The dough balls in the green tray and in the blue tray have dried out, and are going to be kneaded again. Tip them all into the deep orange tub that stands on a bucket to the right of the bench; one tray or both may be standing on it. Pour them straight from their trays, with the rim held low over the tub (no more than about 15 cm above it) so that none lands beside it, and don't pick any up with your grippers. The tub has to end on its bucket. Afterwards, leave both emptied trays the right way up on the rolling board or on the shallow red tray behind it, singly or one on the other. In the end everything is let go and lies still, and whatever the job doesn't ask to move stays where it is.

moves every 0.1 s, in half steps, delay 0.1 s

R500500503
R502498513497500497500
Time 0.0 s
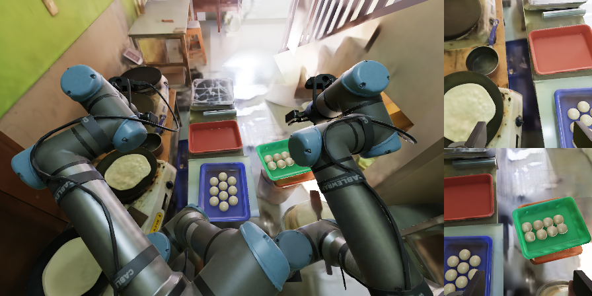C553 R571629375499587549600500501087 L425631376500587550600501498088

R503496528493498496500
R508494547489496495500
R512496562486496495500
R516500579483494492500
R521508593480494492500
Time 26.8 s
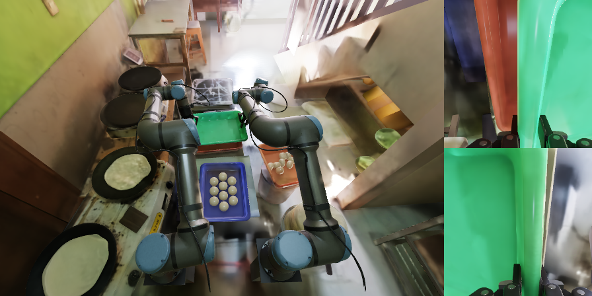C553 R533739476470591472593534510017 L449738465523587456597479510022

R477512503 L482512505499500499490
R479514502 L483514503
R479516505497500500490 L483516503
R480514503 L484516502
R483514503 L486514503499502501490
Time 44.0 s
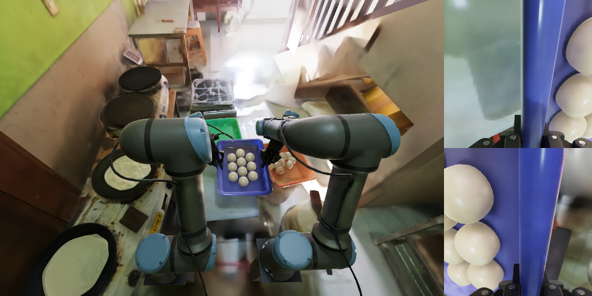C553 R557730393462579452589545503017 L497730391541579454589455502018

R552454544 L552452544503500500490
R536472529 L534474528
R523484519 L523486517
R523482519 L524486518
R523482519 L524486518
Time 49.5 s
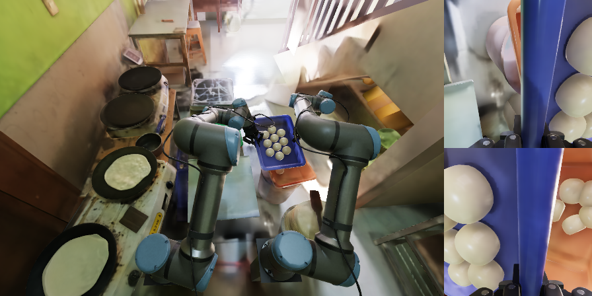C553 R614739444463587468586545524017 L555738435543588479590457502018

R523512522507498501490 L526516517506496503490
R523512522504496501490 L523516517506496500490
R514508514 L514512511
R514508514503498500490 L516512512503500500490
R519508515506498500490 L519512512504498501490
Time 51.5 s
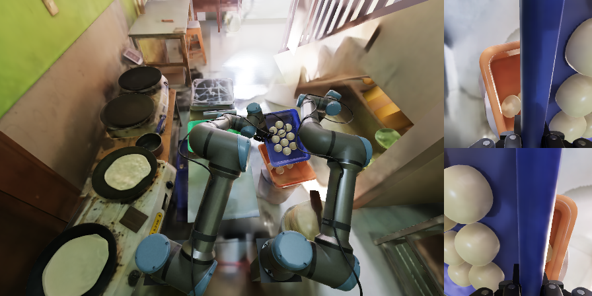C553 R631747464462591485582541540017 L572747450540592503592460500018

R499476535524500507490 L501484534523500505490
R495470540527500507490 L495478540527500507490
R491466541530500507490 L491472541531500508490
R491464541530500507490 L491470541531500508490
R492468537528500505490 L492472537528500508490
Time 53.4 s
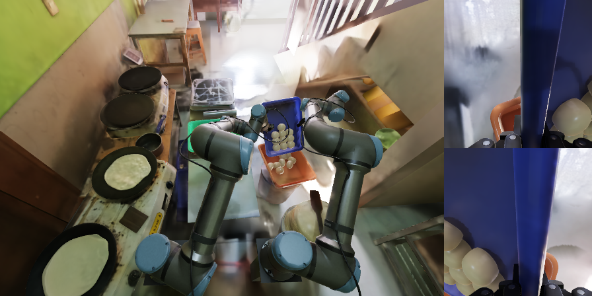C553 R628738479454587518579530554017 L570738465533587536594470487018

R493484524526500505490 L495486523524500507490
R491480530534500508490 L492482531533500509490
R489478534536500509490 L491480533537500508490
R492480526537500508490 L493484524537500508490
R493480516536500509490 L495486514537500508490
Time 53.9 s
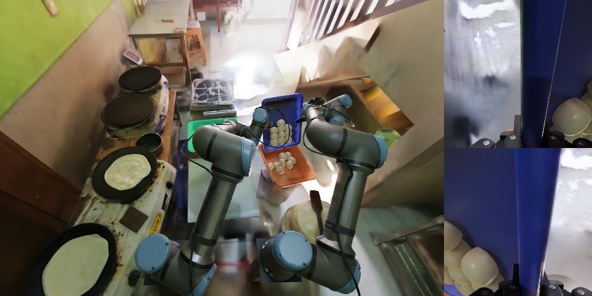C553 R627733485450578538578521560017 L568733471528578555596479481018

R499484496534500508490 L500490497533500509490
R501482487531500508490 L503490486531500508490
R504484476528500508490 L505492474528500508490
R504484473527500507490 L505492472527500507490
R502490480520500505490 L505498477518500504490
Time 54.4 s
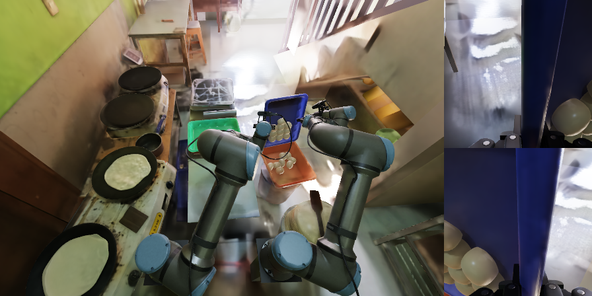C553 R627729484446563556577510563017 L568728470524563574597490477018

R502490480518500504490 L504498479518500504490
R504490479520500505490 L505496477520500505490
R504494476517500505490 L505500474519500507490
R504492479517500505490 L504498476517500505490
R502494477517500505490 L505500474517500505490
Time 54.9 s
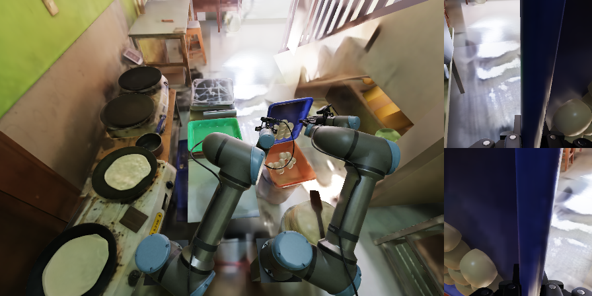C553 R628725479444551565576502564017 L570725465522551583597497476018

R504492473520500505490 L505498472517500505490
R505492472517500505490 L505498472517500505490
R505492472517498505490 L507496470516500504490
R507492470517500505490 L508496469517500505490
R504496476513500504490 L504500476513500504490
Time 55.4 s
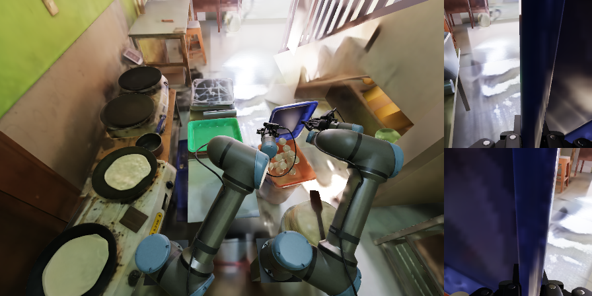C553 R630722473442539571576495565017 L571722460520539590597504477018

R502496477511500503490 L504500476511500505490
R502496477511500503490 L504498476510500504490
R505494474513500504490 L505496472513500504490
R504494476511500505490 L504498476513502504490
R504496479510500504490 L505500477510502504490
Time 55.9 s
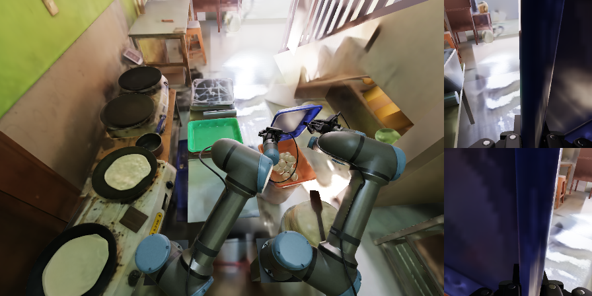C553 R631719468441530575577490564017 L572719454519530594597509477018

R504498482509500503490 L504502482507500504490
R503500483507500501490 L503504483506500503490
R501500484506500503490 L501504484506500503490
R501500484506500503490 L501502484506500503490
R501500487506500503490 L503504486506500503490
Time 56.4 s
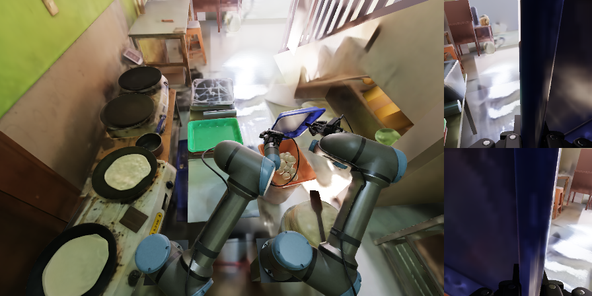C553 R632717464441523577577487563017 L573717451519524595597512478018

R503500489 L501504487
R501500490504500501490 L501504490504500501490
R501500490 L501504490
R501500490504500501490 L501502490504500501490
R501502493 L501504490
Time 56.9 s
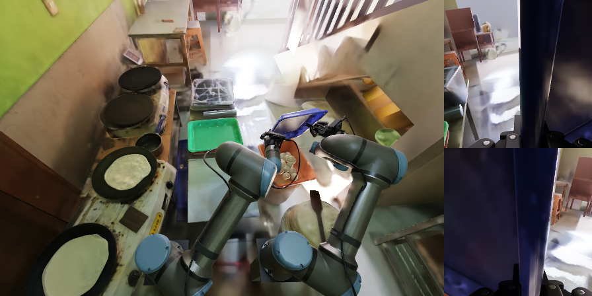C553 R632716462440520578577485562017 L574716448519520596597514478018

R501502493504500501490 L500504492504500501490
R500504494 L501506493
R501502493 L501504493
R501504496501500501490 L501504496501500501490
R501502496 L500504494
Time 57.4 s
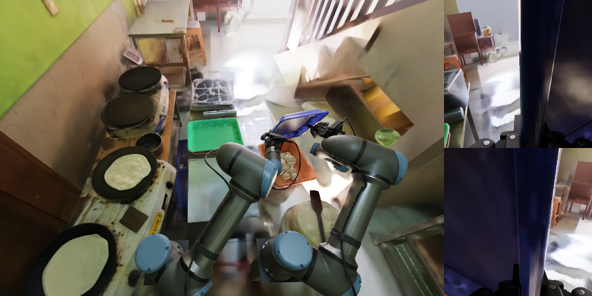C553 R633715460440518578577484562017 L574715447519518597597515479018

R501500496 L501502496
R500502494501500501490 L500506494501500501490
R500502494 L500504494
R500500494 L500504494503500503490
R500504494501500501490 L500506494
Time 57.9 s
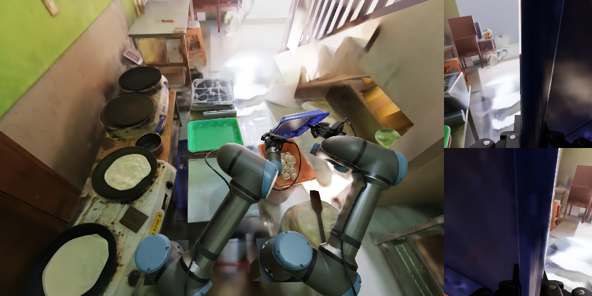C553 R633714459440516579577484562017 L574714446519516597596516479018

R500502494 L500506494
R500500494504500501490 L500506494501500501490
R500502494 L500506494
R500502497 L500506497
R501506499 L501508499
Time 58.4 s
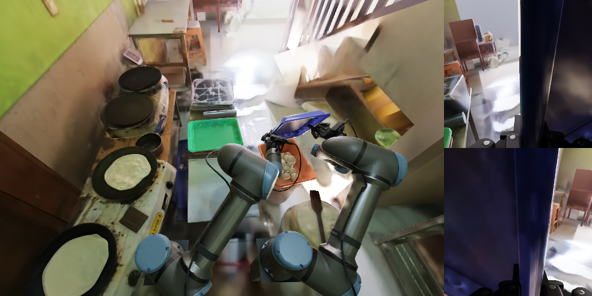C553 R633714458440514579577483561017 L574714445518514597596517479018

R500506500 L500508500
R500506500 L499508499
R499506499 L499510499
R499506499 L499510499
R500504500 L500508500
L500506500
L500504500
L500504500
R497500497496500499490 L497502497496500499490
R496500496492500500490 L494500497492500500490
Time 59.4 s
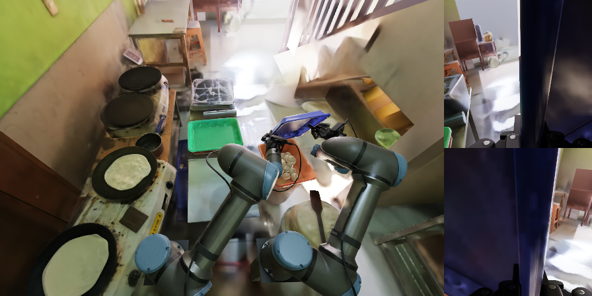C553 R633714458440514579577483561017 L574714445518515597596517479018

R491496492480502498490 L490494493480502498490
R488490489473502496490 L487488493473502496490
R484486482465502494490 L483484489463502495490
R483486481460502495490 L481482488460502495490
R480486478457504495490 L479480488457504495490
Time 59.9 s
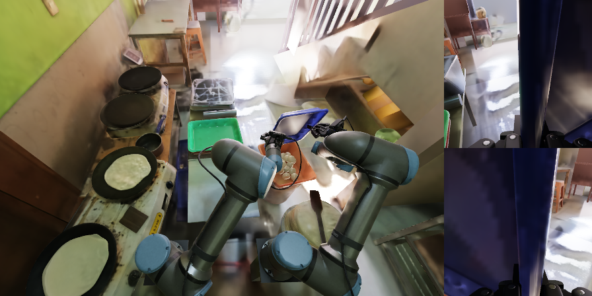C553 R631714455442530575578493563017 L572713443520532592596511475018

R480484478456504494490 L479480488456504494490
R481484476456502494490 L479480488456502494490
R481482476456502494490 L480480486456502494490
R481484476457502495490 L480480486456502494490
R481484476457504495490 L479480488456504494490
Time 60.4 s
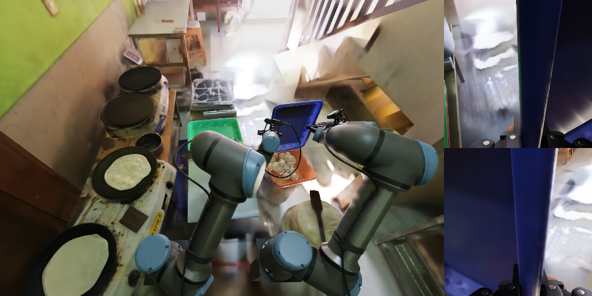C553 R627711450445557561579512560017 L568709440524561576596497472018

R478486476460502495490 L477484486460502495490
R478488476463502495490 L477486486463502495490
R480490481472502495490 L481490488473502496490
R480496481479502496490 L480496486479502496490
R480502481483502497490 L479502485483502497490
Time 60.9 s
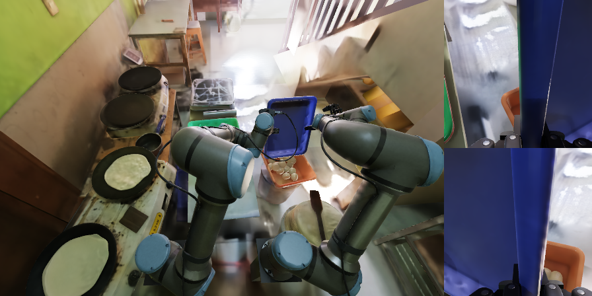C553 R623709445449574544581525553017 L563707437528579555595485472018

R474506478483500497490 L476504482483500497490
R474506478483500497490 L474506483483500497490
R473506476483500497490 L474506483483500497490
R481504485487500499490 L483504489489502497490
R481504485490500499490 L483504489490502499490
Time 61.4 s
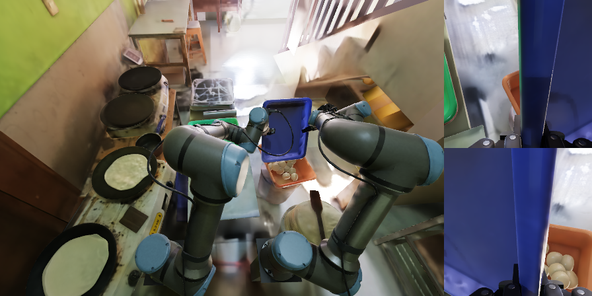C553 R618711441451580534582530549017 L558708433530585544594480474018

R481506485490500499490 L483506486491500497490
R474510478489502497490 L476508482487500499490
R474510478487502499490 L476510482489500497490
R474510478487502499490 L476510482487502499490
R474510478487500499490 L476510482489502497490
